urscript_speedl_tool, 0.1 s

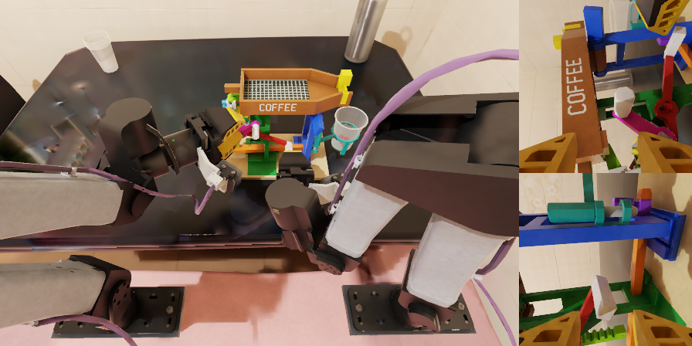R 68 467 353, 1 17 98, 1 98 -17, 31. L -39 372 355, 84 12 54, -16 99 3, 35. Camera 547, 0 82 57, 100 0 0

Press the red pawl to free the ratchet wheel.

speedl(in_tool([0.000, 0.000, 0.000, 0.00, 0.00, 0.00]), a=5) # right
rq_move(173) # right
speedl(in_tool([0.006, -0.001, 0.007, 0.02, 0.03, 0.01]), a=5) # left
rq_move(156) # left
